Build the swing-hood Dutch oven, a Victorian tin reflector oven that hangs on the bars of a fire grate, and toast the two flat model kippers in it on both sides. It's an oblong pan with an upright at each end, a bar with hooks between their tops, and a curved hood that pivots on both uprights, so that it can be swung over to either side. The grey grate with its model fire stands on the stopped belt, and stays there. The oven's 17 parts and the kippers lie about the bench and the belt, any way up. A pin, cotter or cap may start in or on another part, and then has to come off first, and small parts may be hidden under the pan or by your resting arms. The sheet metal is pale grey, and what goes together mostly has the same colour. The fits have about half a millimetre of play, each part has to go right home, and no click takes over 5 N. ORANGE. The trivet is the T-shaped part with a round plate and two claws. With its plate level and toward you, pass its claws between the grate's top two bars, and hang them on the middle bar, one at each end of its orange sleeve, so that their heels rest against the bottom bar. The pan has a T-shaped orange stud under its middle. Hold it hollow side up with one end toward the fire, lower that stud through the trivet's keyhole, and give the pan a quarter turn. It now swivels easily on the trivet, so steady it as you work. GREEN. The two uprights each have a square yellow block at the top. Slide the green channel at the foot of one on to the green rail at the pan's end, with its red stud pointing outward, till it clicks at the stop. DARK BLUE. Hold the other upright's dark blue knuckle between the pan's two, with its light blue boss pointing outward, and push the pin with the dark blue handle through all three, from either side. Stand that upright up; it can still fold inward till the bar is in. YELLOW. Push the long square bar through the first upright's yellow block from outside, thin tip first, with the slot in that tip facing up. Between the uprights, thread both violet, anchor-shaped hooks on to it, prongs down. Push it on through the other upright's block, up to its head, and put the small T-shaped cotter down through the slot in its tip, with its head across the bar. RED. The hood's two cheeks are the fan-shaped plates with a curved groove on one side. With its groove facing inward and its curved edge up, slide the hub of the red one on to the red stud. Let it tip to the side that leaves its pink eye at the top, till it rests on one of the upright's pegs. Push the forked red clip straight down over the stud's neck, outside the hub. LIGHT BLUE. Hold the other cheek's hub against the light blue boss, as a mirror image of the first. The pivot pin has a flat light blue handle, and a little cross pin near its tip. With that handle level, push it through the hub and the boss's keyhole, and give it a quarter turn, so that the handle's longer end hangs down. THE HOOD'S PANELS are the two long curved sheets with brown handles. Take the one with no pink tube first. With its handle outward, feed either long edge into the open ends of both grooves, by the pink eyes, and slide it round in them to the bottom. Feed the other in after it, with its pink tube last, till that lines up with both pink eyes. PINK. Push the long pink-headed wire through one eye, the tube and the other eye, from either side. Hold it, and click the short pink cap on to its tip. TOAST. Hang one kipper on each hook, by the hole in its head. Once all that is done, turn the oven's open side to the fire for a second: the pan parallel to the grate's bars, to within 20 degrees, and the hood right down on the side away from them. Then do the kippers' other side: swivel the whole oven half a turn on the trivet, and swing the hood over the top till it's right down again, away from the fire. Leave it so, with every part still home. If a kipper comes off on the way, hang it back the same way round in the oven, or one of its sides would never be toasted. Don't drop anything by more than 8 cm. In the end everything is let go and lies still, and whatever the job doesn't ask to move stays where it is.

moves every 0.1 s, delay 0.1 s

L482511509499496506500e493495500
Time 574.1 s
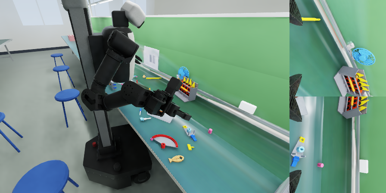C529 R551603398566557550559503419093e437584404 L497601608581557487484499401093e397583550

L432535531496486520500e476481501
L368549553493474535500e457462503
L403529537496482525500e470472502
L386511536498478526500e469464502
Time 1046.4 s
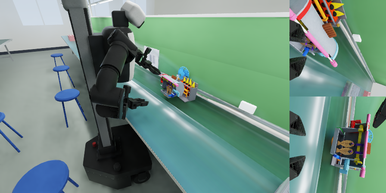C529 R504631468573529562566493425041e460557365 L533598520572543445447482417028e435536616

L511490513499507501500
L511492514500507502500
L510492511500505501500
L512493510500505501500
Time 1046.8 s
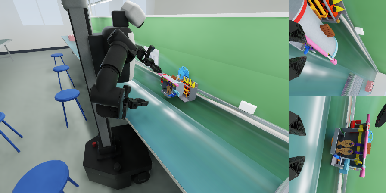C529 R504631468573529562566493425041e460557365 L536595524564544437440478423028e434532616

L512495509499506503500
L516494511499506502500
L515493510499507502500
L512495508499505501500
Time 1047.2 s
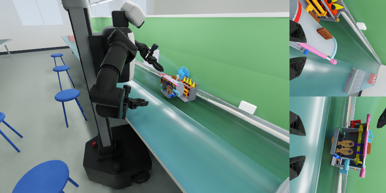C529 R504631468573529562566493425041e460557365 L539594527555546431434474430028e437532617

L514496506499505501500
L514499504498506503500
L518497505498506502500
L517497505499507502500
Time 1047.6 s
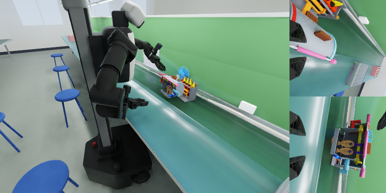C529 R504631468573529562566493425041e460557365 L544594529547547425429470436028e442535616

L514498504499505501500
L515499502499504501500
L514502499499506502500
L516502498498506502500
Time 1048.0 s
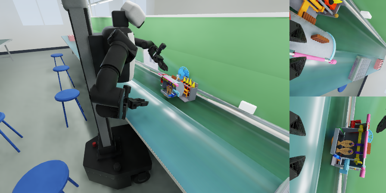C529 R504631468573529562566493425041e460557365 L549594530539547421425466443028e449539615

L516502499498506502500
L515503499499506502500
L513503497499505502500
L511503495499504502500
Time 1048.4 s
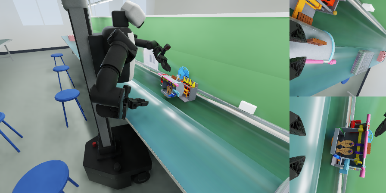C529 R504631468573529562566493425041e460557365 L554596530530546417421463451028e458543613

L509504495499503502500
L508504496499503501500
L507504496499503501500
L506503496
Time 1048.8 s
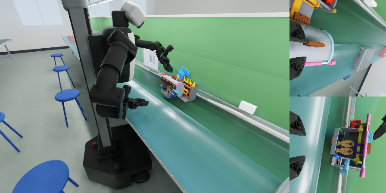C529 R504631468573529562566493425041e460557365 L557597528525546415420460455028e464545610

L506502496499502501500
L505503497499503501500
L504502498
L503501498
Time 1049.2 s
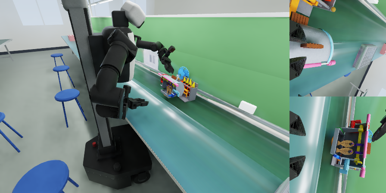C529 R504631468573529562566493425041e460557365 L559599527522545414419459458028e468547609

L503501497500501501500
L503502497
L503501497500502501500
L502501497
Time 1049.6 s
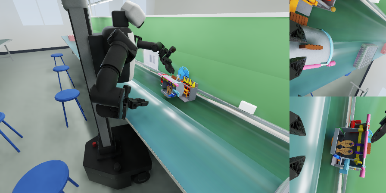C529 R504631468573529562566493425041e460557365 L560599526520546413419458459028e470547608

L503501497
L503502497499501500500
L503502497
L503502497500501501500
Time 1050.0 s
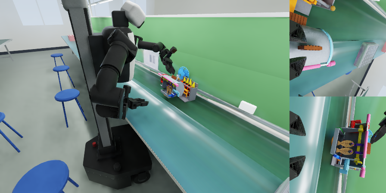C529 R504631468573529562566493425041e460557365 L561600525519545413418458461028e472548606

L502502497
L503501497500502501500
L502502498
L502501498
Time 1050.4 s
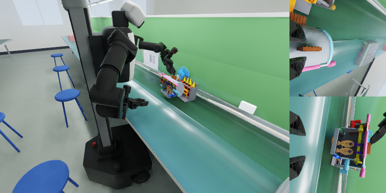C529 R504631468573529562566493425041e460557365 L562601525517545412418457462028e474549605

hold
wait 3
L501501497
L502503494
L502504493
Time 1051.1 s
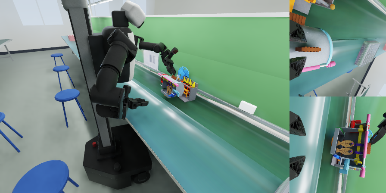C529 R504631468573529562566493425041e460557365 L563601524516545412418457462028e475549605

L501504494
L501503495
L501503495
L501503495
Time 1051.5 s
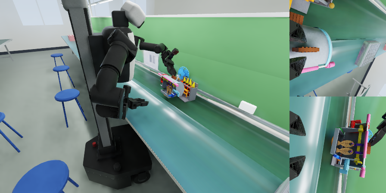C529 R504631468573529562566493425041e460557365 L563602521516545412418457462028e476550604

L500503496
L500503496499500501500
L500503496
L500502497
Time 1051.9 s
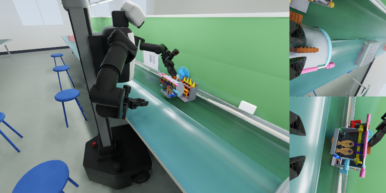C529 R504631468573529562566493425041e460557365 L564604520516545412418456462028e477550603

L500501497
L501501497
L501502496
L500503496
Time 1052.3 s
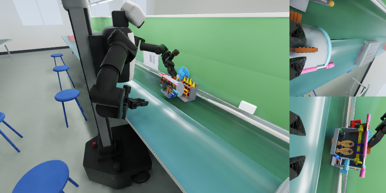C529 R504631468573529562566493425041e460557365 L564604519516545412418456463028e477551602

L500503496
L500502497
L501501497500499500488
L501502497500499500488
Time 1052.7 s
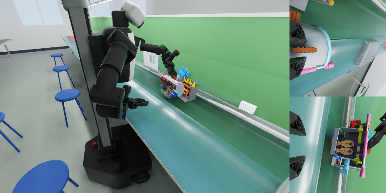C529 R504631468573529562566493425041e460557365 L564605518516545412419456462026e478552602

L499501497500500500491
L499500498
hold
hold
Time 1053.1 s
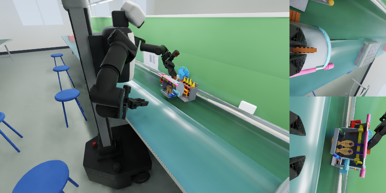C529 R504631468573529562566493425041e460557365 L564605517516545412419456462017e477552602

hold
L498499499501500497500
L496498498502500494500
L492496497505500490500
L489495496506500487500
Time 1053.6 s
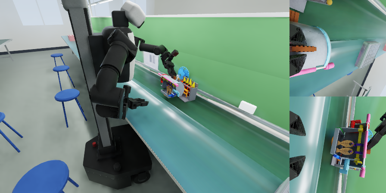C529 R504631468573529562566493425041e460557365 L563605516520547414416462460017e475552603

L486495494506501485500
L485496493507501484500
L489497495504501490500
L488498494504501491500
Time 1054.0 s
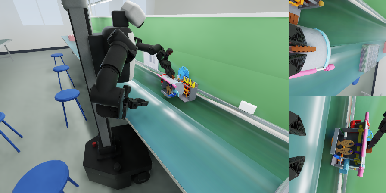C529 R504631468573529562566493425041e460557365 L559603514530549418411484458017e467550608

L488500495507500487500
L487500494504501491500
L487501494504501491500
L488502495507500486500
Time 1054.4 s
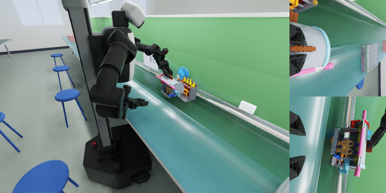C529 R504631468573529562566493425041e460557365 L556603513537550422409502458017e462549610

L487501494504501491500
L487503494504501491500
L489503496507500486500
L487503494504501492500
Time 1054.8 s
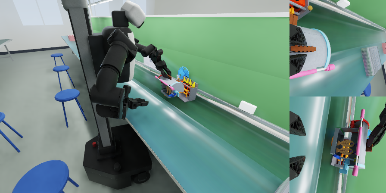C529 R504631468573529562566493425041e460557365 L553603511547549426412522459017e457549611

L487505494504501492500
L489505496506500486500
L487505495504501491500
L487507495504501492500
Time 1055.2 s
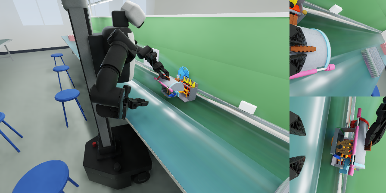C529 R504631468573529562566493425041e460557365 L548604509554546429417539461017e453549612

L490506496506500487500
L489506495504500492500
L488507494504500491500
L490507496507500486500
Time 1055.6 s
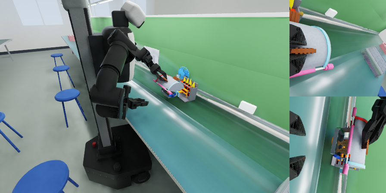C529 R504631468573529562566493425041e460557365 L545606508561542433424555465017e450550612

L488509495504501492500
L490509496504500492500
L492509497507500486500
L491510495504500492500
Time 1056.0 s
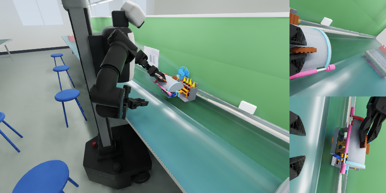C529 R504631468573529562566493425041e460557365 L543608507568535436436571470017e448552611

L491510495504500492500
L493509497507500486500
L492511496504501492500
L492512496504500492500
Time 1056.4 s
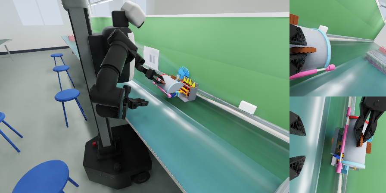C529 R504631468573529562566493425041e460557365 L539612505573529438448582476017e447556610

L495510498506500486500
L493512497504500492500
L494512498504500492500
L496509498506500488500
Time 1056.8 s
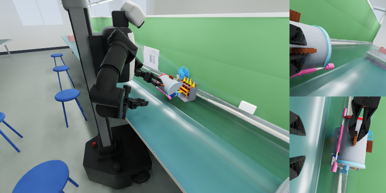C529 R504631468573529562566493425041e460557365 L537615505577521440461590482017e447560607

L495513498505500491500
L496511498504500492500
L498509498505500491500
L498509498504500491500
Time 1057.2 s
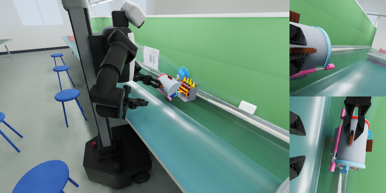C529 R504631468573529562566493425041e460557365 L536619504580514441475596489017e447564605

L498508499503500493500
L498508499503500494500
L499506499503500493500
L499506499503500494500
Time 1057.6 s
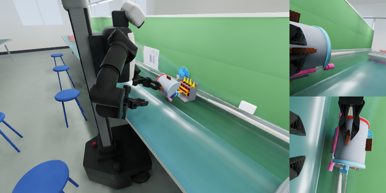C529 R504631468573529562566493425041e460557365 L536621504581508442486599493017e448568602

L500506499503500495500
L500505499503500495500
L499504500502500495500
L499503500502500496500
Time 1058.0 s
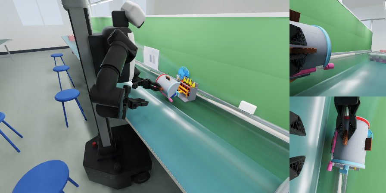C529 R504631468573529562566493425041e460557365 L535623504582504442494600498017e449570600

L500504500502500496500
L500503499502500496500
L500504499502500496500
L500503499501500495500
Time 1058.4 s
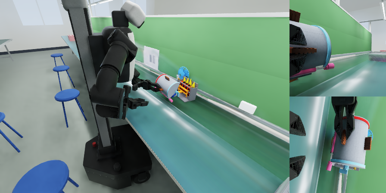C529 R504631468573529562566493425041e460557365 L535625504582501442499600501017e449572599

L500504500502500496500
L500504500502500496508
L500503499502501496508
L500504499502501496507
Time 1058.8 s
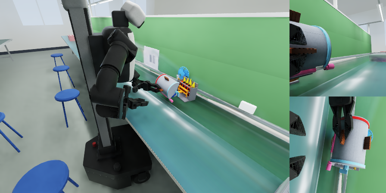C529 R504631468573529562566493425041e460557365 L535626504582497442506600503020e450574597

L500503500501500497500
L500502500
hold
hold
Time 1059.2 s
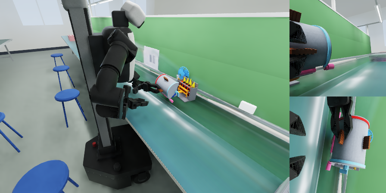C529 R504631468573529562566493425041e460557365 L535627504581495442509600504024e450575596

hold
hold
hold
hold
hold
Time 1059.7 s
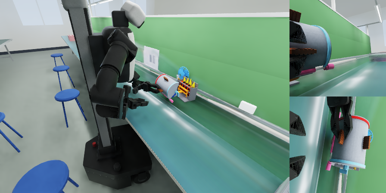C529 R504631468573529562566493425041e460557365 L535627504581495442509600504024e450575596

hold
hold
hold
hold
